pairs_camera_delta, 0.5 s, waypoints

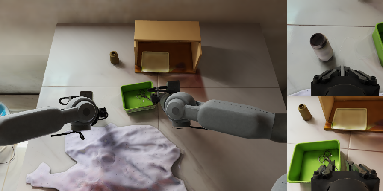R 54 -3 976, -21 -13 97, 97 -10 20, 31. L -193 74 968, -2 5 100, 100 -3 2, 9. Camera 936, 0 -45 -89

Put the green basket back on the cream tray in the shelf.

R: position x=-7 y=-1 z=+37 rotation rx=-0.3 ry=+0.2 rz=+0.0 grip=-31 | L: position x=+4 y=+21 z=-84 rotation rx=+0.1 ry=+0.4 rz=+0.3 grip=-1
